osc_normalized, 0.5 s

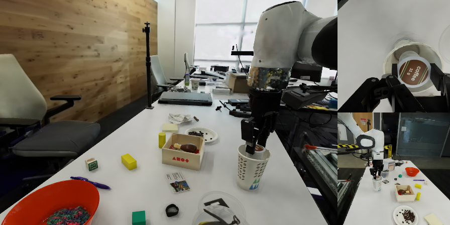R 339 87 129, -2 0 -100, 62 78 -1, 50. Camera 447 580 384, 27 -90 -33, -96 -28 1

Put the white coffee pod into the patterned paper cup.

[0.001, -0.001, -0.062, 0.000, 0.000, 0.000, -0.08]
